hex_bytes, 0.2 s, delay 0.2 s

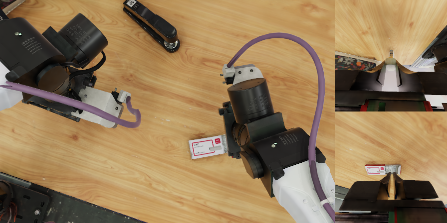R 135 715 71, -6 94 34, 99 0 17, 6. L -220 643 153, -12 99 4, -33 0 -94, 28. Camera 759, 0 99 17, 100 0 0

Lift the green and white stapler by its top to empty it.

7F980B81F8138027EDEB781E7FF823800800800C82
